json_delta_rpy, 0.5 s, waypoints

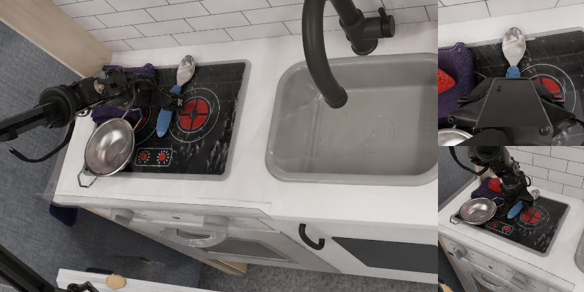R 353 53 88, 38 -4 -92, -13 -99 -1, 47. Camera 14 -504 776, 31 51 -80, 21 -86 -47

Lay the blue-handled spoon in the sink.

{"arm": {"position": {"x": -0.4, "y": 0.3, "z": -3.1}, "rotation": {"roll": 0.0, "pitch": 0.0, "yaw": 0.3}, "grip": 0.00}}
